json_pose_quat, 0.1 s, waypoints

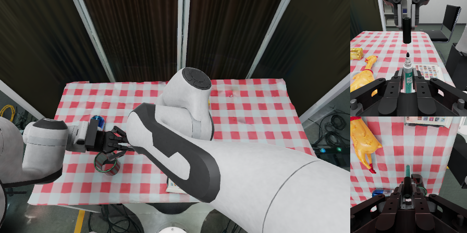R 373 87 247, -2 42 -91, -100 -3 1, 14. L 369 152 170, 3 -93 -36, -100 -3 0, 15. Camera 106 -9 867, 49 1 -87, 2 -100 0
{"right": {"position": [0.373, 0.087, 0.247], "rotation": [0.147, -0.700, 0.681, 0.156], "gripper": 0.014}, "left": {"position": [0.369, 0.152, 0.170], "rotation": [0.392, 0.592, -0.576, 0.405], "gripper": 0.015}}

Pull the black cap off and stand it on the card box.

{"right": {"position": [0.363, 0.062, 0.232], "rotation": [0.149, -0.702, 0.679, 0.154], "gripper": 0.000}, "left": {"position": [0.359, 0.182, 0.210], "rotation": [0.373, 0.604, -0.588, 0.388], "gripper": 0.000}}
